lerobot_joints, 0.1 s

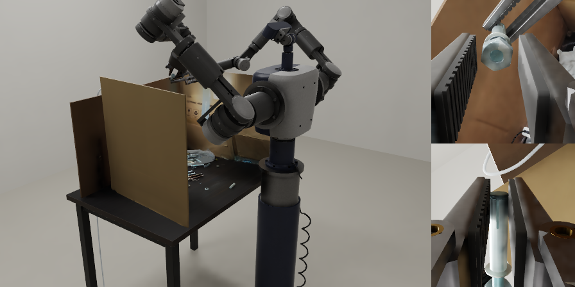R joints 34 72 123 104 118 34 -55, 595 -20 478, 53 82 -20, -54 15 -83, 10. L joints 133 -76 19 94 -90 -42 159, 551 24 515, 69 -49 -53, -73 -48 -49, 23. Camera -712 1445 870, 55 -76 -34, -81 -59 0
{"right_j1.pos": 34.5, "right_j2.pos": 72.2, "right_j3.pos": 122.6, "right_j4.pos": 103.9, "right_j5.pos": 118.0, "right_j6.pos": 34.1, "right_j7.pos": -54.8, "right_grip.pos": 13, "left_j1.pos": 132.8, "left_j2.pos": -75.8, "left_j3.pos": 18.6, "left_j4.pos": 93.6, "left_j5.pos": -89.9, "left_j6.pos": -41.7, "left_j7.pos": 158.8, "left_grip.pos": 31}

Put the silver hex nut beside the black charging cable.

{"right_j1.pos": 34.5, "right_j2.pos": 72.2, "right_j3.pos": 122.6, "right_j4.pos": 103.9, "right_j5.pos": 118.0, "right_j6.pos": 34.1, "right_j7.pos": -54.8, "right_grip.pos": 0, "left_j1.pos": 132.8, "left_j2.pos": -75.8, "left_j3.pos": 18.5, "left_j4.pos": 93.6, "left_j5.pos": -89.9, "left_j6.pos": -41.7, "left_j7.pos": 158.8, "left_grip.pos": 19}
